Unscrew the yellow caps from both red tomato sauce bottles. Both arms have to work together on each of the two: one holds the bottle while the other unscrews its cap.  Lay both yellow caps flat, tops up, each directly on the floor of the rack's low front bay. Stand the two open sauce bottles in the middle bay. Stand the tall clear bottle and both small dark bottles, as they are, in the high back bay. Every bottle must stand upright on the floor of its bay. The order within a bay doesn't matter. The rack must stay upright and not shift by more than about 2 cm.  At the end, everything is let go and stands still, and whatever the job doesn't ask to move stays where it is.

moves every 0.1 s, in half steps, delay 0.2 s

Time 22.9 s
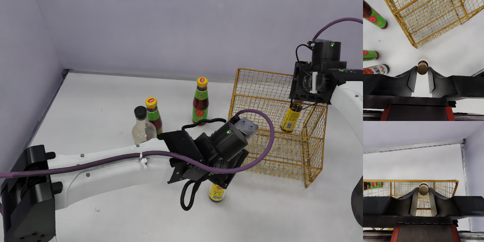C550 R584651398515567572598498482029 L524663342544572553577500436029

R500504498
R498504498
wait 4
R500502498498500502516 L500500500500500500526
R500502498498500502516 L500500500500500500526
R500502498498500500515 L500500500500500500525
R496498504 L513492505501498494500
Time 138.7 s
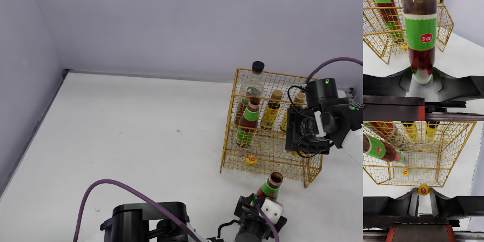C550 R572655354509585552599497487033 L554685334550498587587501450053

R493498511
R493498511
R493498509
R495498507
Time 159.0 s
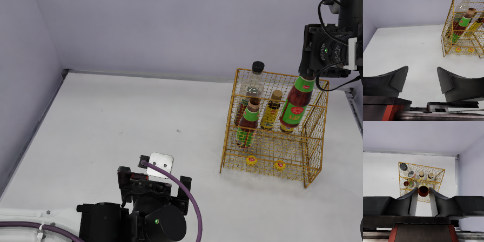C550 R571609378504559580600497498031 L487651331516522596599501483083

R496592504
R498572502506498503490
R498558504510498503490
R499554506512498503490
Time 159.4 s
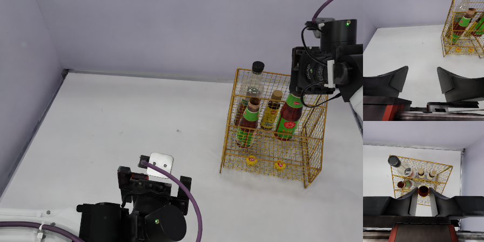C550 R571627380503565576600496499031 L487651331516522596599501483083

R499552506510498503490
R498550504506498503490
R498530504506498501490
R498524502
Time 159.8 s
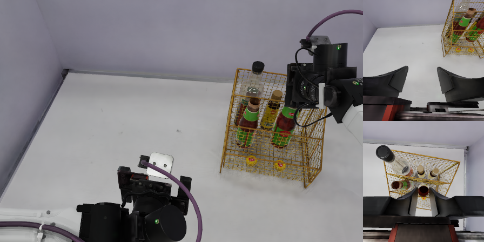C550 R571636380503562578600497498031 L487651331516522596599501483083

R498520500
R500524496
R499526494
R499528492
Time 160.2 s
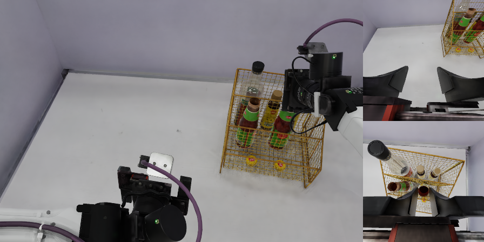C550 R570640381503561579600497498031 L487651331516522596599501483083

R499526492
R499526492
R499522492
R499516494
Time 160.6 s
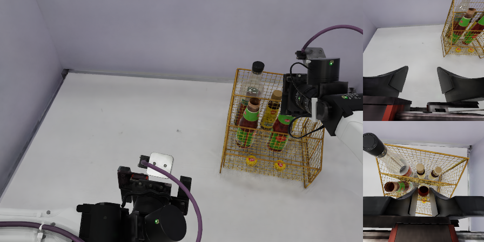C550 R570643381503561580600497498031 L487651331516522596599501483083

R499512492
R499512492
R499512492
R499512492
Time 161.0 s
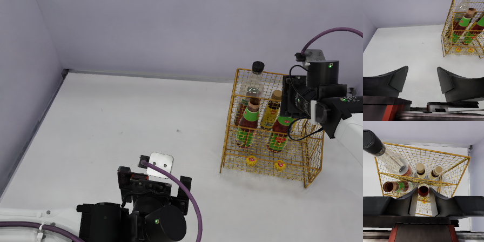C550 R570644381503560580600497498031 L487651331516522596599501483083

R499512494
R500512496
R500512496
R500512498
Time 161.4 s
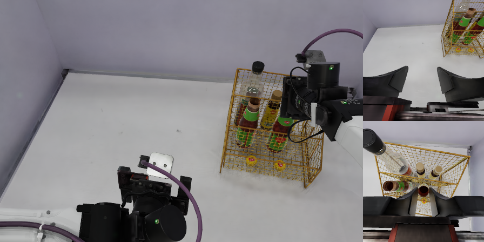C550 R570644380503559581600497499031 L487651331516522596599501483083

R500512498
R500510498
R500510498
R500510498
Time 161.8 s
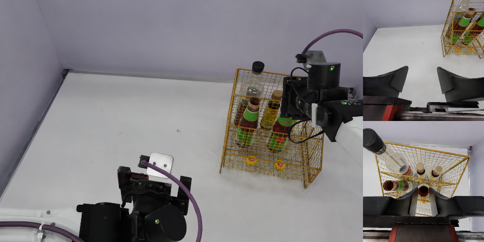C550 R570644380502559581600497499031 L487651331516522596599501483083

R500510498
R500510498
R500510498
R500510498
R500510498
R500510498
R500510498
R500510498
R500508498
R500508498
R500508498
R500508498
R500508498496500500520
R500508498496500500520
R500508498496500500519
R500506496
R502502496
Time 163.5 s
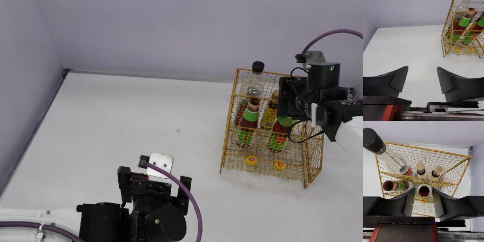C550 R570645381502559581600498500049 L487651331516522596599501483083

R502500496
R502500496
R500486484
R501470474
R500448460
R499420452
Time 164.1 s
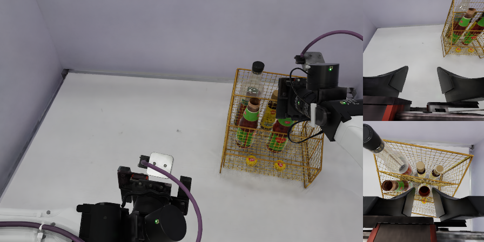C550 R570646380502561579600497500049 L487651331516522596599501483083

R498402442508500501514
R497402434508502501514
R496418426504502502523
R496430424500502500514
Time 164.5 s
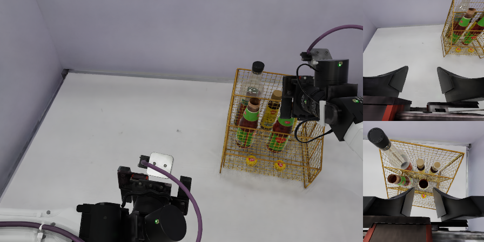C550 R571638374502561579600497500058 L487651331516522596599501483083

R495436422498502500517
R495438420498502500508
R499454440500504500506
R500470460
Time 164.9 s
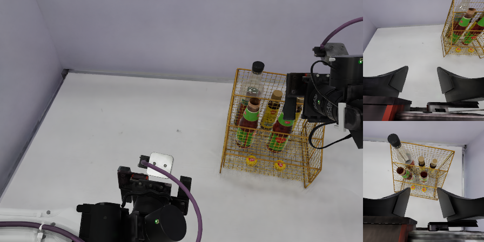C550 R570628364501560580600498500080 L487651331516522596599501483083

R502486480
R501492490
R499490494
R500488496
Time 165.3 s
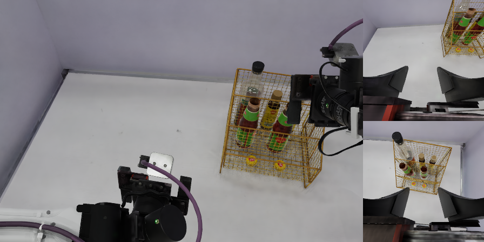C550 R570624359501560580600498500083 L487651331516522596599501483083

R500486498
R502488498
R502490500
R500496498
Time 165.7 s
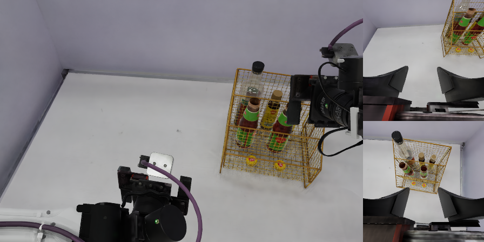C550 R570624358502560580600498499083 L487651331516522596599501483083

hold
hold
hold
hold
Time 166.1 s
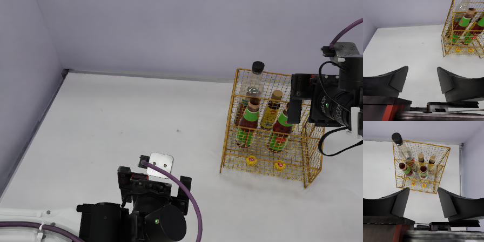C550 R570623358503560580600498498083 L487651331516522596599501483083

hold
hold
hold
hold
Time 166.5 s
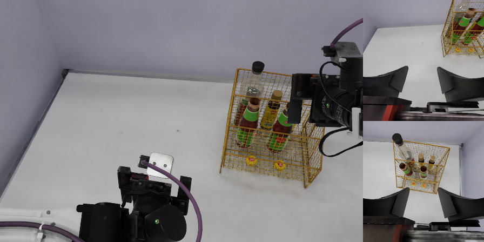C550 R570623358503560580600498498083 L487651331516522596599501483083

hold
hold
hold
hold
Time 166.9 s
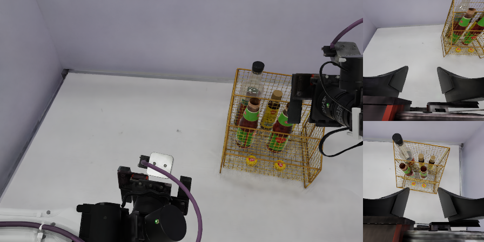C550 R570623358503560580600498498083 L487651331516522596599501483083

hold
hold
hold
hold
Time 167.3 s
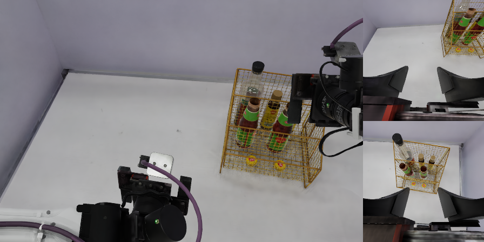C550 R570623358503560580600498498083 L487651331516522596599501483083

done
